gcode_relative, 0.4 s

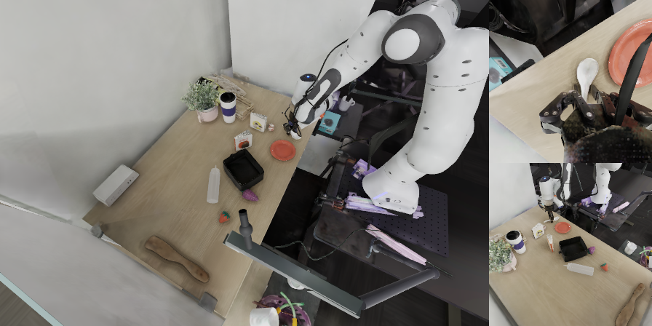R 464 -178 13, 0 1 -100, 50 87 1, 38. Camera 360 616 887, 24 -48 -85, -89 -45 0

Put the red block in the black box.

G91 G1 X0.0 Y0.0 Z0.0 A0.0 B0.0 C0.0 S38.3
